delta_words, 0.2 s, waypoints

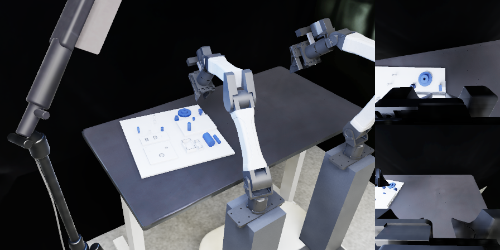R 472 652 1312, -41 64 65, 84 0 54, 74. L 59 782 1293, -24 81 54, 91 0 41, 36. Camera 886, 0 58 81, 100 0 0

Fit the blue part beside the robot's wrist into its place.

L right 6 down 30 tipnear 4 tipright 1 close 1
